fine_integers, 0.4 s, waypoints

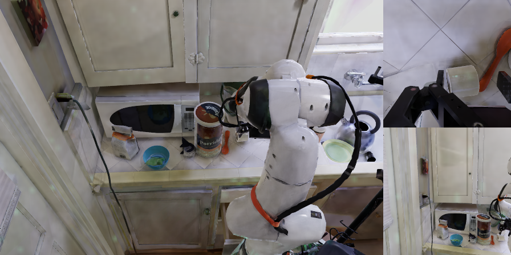R 344 -399 91, 27 -2 -96, 66 73 17, 71. Camera -80 400 1077, 48 -49 -73, -71 -70 0
34437,-39940,9109,10613,26788,1173,7132

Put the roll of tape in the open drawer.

37182,-42859,9670,10174,26491,1033,7091
